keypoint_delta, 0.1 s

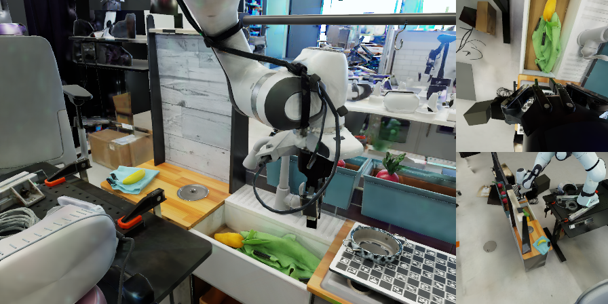R 183 393 547, 5 100 -2, 43 0 90, 31. Camera 497, 0 40 92, 100 0 0

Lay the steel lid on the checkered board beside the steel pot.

R454491521514501508501498503
